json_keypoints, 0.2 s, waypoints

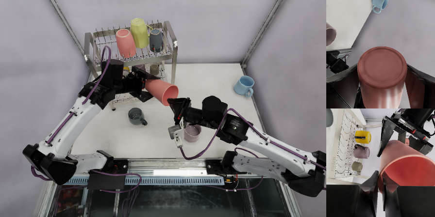R 197 -12 331, 38 90 -21, 16 16 97, 6. L 275 47 340, 50 -72 -49, 53 -20 83, 68. Camera -125 2 848, 50 2 -87, 0 -100 -2
{"right": {"points": [151.4, -120.5, 356.6, 194.7, -14.4, 318.7, 199.0, -10.3, 344.0]}, "left": {"points": [215.7, 133.2, 398.8, 298.6, 38.3, 377.0, 252.0, 55.6, 303.8]}}

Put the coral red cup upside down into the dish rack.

{"right": {"points": [151.4, -119.3, 357.2, 192.8, -15.3, 307.2, 200.4, -7.0, 355.7]}, "left": {"points": [215.3, 133.8, 399.2, 287.2, 43.1, 359.6, 262.1, 52.7, 320.5]}}
